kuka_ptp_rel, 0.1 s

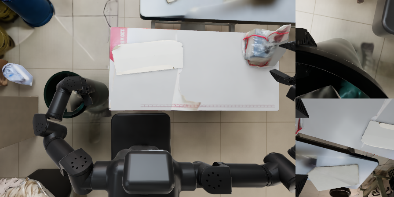R joints -80 -94 51 -80 -14 -28 83, 472 -532 1168, 59 21 -78, 74 25 63, 108. L joints -34 51 -49 -66 -69 -59 -51, 349 403 574, -2 8 -100, -24 97 8, 22. Camera 296 21 1754, 0 -6 -100, 1 -100 6

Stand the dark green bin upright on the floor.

L: PTP_REL {A1 -0.25, A2 -0.86, A3 -0.33, A4 0.73, A5 -0.46, A6 0.30, A7 -0.53}
L: GRIP(0.0)
